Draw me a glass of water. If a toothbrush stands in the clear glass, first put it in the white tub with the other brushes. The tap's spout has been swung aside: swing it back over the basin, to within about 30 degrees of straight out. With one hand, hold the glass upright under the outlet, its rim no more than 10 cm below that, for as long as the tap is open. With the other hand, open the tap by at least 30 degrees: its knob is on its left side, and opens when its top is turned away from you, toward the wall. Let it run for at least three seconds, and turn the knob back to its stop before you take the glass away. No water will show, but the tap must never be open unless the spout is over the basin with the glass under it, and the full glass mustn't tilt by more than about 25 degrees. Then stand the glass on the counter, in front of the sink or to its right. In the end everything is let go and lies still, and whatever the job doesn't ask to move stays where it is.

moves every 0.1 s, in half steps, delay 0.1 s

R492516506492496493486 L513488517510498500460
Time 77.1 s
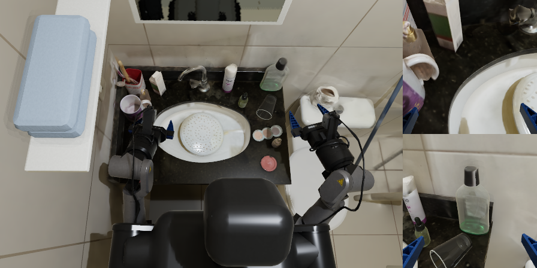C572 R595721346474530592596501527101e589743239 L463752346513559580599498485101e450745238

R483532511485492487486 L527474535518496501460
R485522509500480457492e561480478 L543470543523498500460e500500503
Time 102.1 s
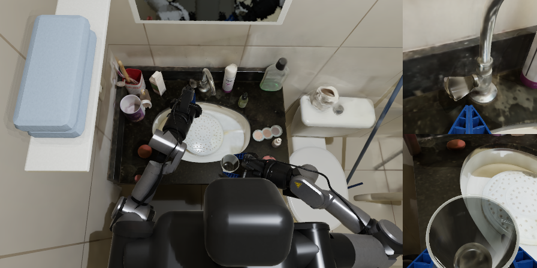C572 R529759303418550528532500595060e631710237 L497755377527536589596500471000e448741258

R500512497
R499510498
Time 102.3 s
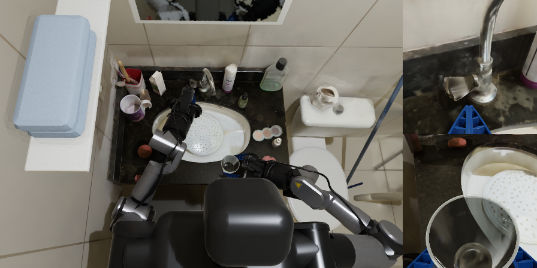C572 R530760303418550528531499595060e631710236 L497755377527536589596500471000e448741258

R499506498
R500504497
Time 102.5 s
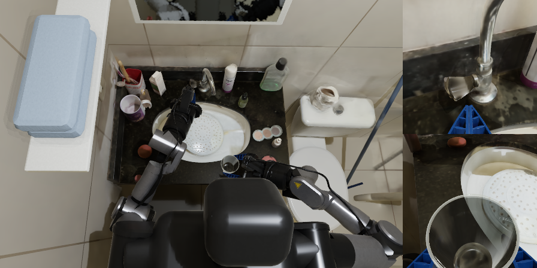C572 R530761303418549528531499595060e631710236 L497755377527536589596500471000e448741258

R502504499
R502504499
R502504499
R502504499
R502504499
R502504499
R502504499499500498540
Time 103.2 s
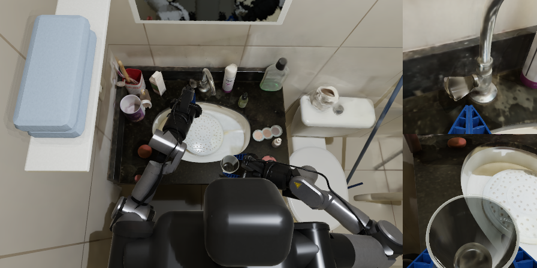C572 R529761303418549528531499595060e631710236 L497755377527536589596500471000e448741258

R502504499499500498540
R502500499500500500536
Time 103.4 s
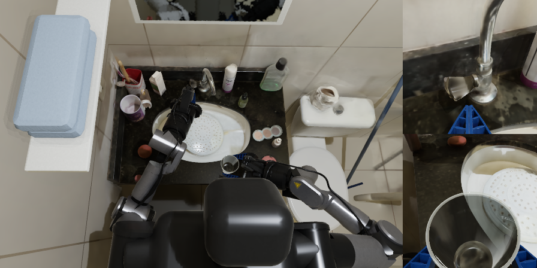C572 R530761303418550527531499595075e631710236 L497755377527536589596500471000e448741258

R500496500501500502515
hold
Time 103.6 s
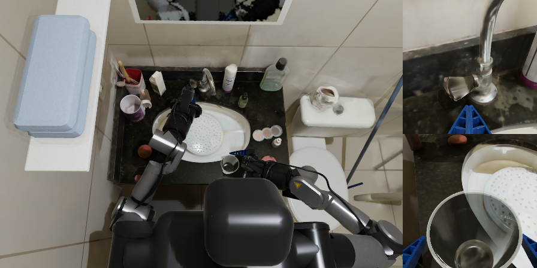C572 R530761303418550527531499595099e631710236 L497755377527536589596500471000e448741258

hold
hold
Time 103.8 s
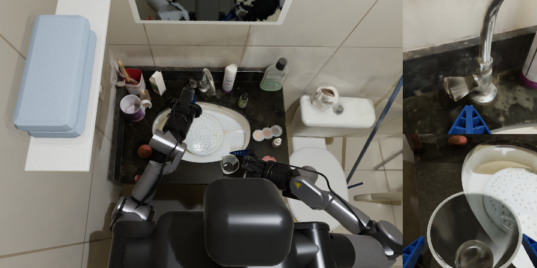C572 R530761303418550527531499595100e631710236 L497755377527536589596500471000e448741257

hold
L496494485504500499540
L492486470506500498540
R515486493 L491486462504500499540
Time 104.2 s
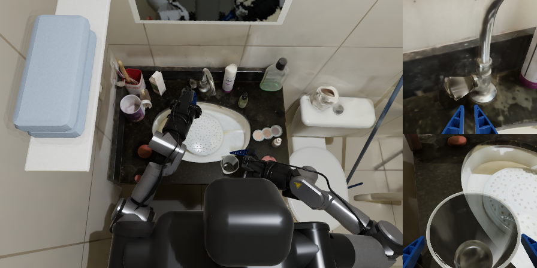C572 R530761303418550527531499595100e631710236 L497753375527534590596500471020e448742255

R531474488 L488486461504500499540
R541466488 L489488463504500499540
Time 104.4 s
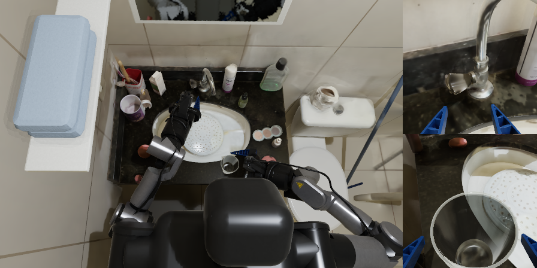C572 R532759302417549527531499595100e632708235 L496752371528532591596500471050e447743251

R537464489 L488490469504500499540
R527470489 L493490478504500499526e510508467
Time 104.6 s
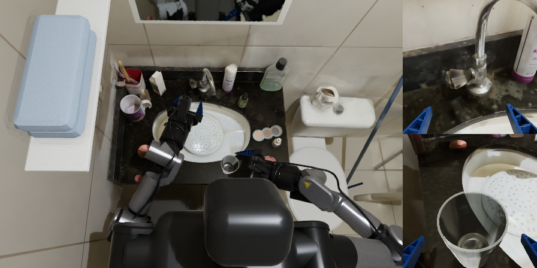C572 R535755301417549528531499595100e634703233 L495750367528531591596500471081e446743248

R521476491 L495494484503500500512e515508471
R517478492 L497494487
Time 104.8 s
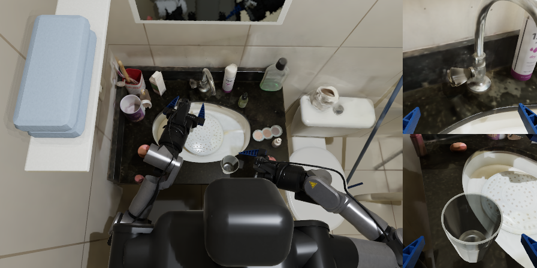C572 R538752300417549528531499595100e636699231 L495750365528530591596501471098e447744245

R514480495 L494494489502500499500
R511484494 L495496491
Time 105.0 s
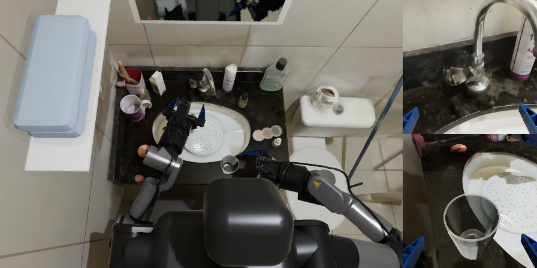C572 R539750300418549528532499595100e636697230 L495749364528529591596500471100e448745243

R509486495 L495498494
R508488497 L495498494503500500500e513504485
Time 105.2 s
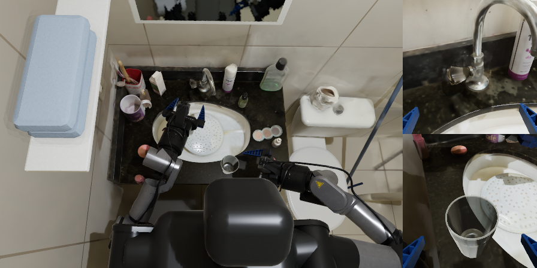C572 R541748299418549528532499595100e637695229 L495749363528529592596500471100e448745242

R508490497 L495498494e515504483
R506492495 L496498495
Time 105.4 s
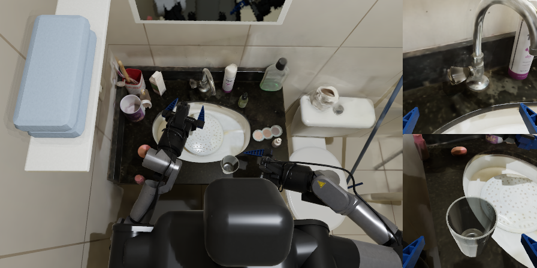C572 R541747299418549528531499595100e637694228 L494748362528528592596501470100e448745241

R505492496 L498496497
R505492496 L498498497
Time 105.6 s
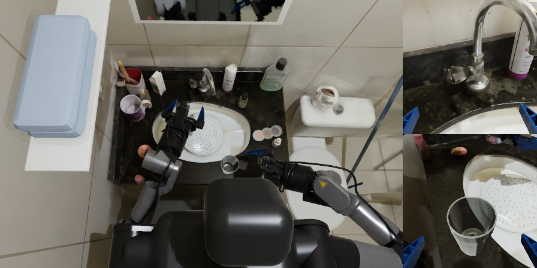C572 R542746299418549528532499595100e637693228 L494748362528528592596500471100e449745240

R503496498
hold
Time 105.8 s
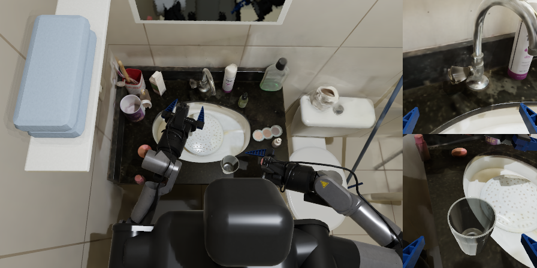C572 R542746299418549528532499595100e637693227 L494748362528528592596500471100e449745240

hold
hold
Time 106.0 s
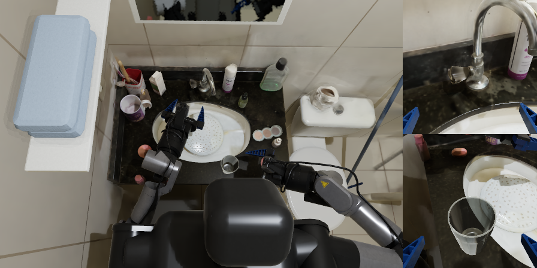C572 R542745299418549528532499595100e637693227 L494748361528528592596500471100e449745239

hold
hold
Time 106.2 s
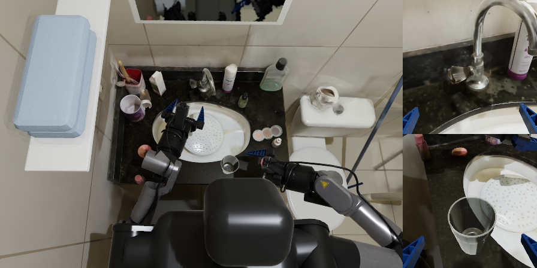C572 R542746299418550528531499595100e637693227 L494748361528528592596500471100e449745239

hold
hold
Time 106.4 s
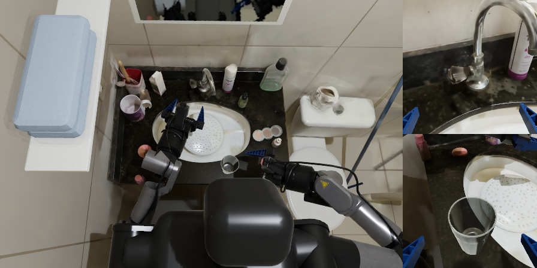C572 R542746299418550528531499595100e637693227 L494748361528528592596500471100e449745239

hold
hold
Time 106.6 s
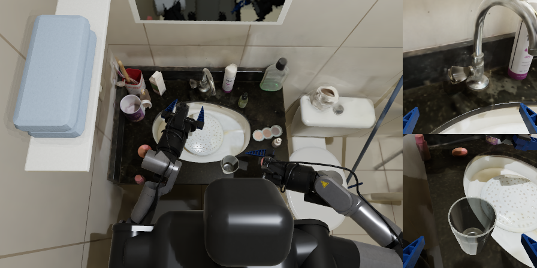C572 R542746299418550528531499595100e637693227 L494748361528528592596500471100e449745239

hold
hold
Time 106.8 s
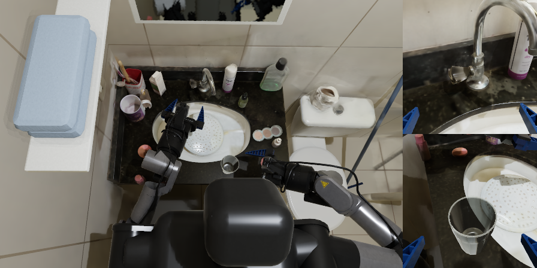C572 R542746299418550528531499595100e637693227 L494748361528528592596500471100e449745239

hold
hold
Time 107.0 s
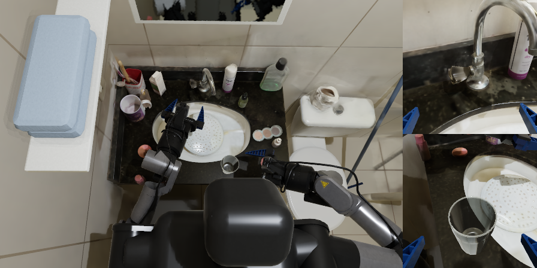C572 R542746299418550528531499595100e637693227 L494748361528528592596500471100e449745239

done
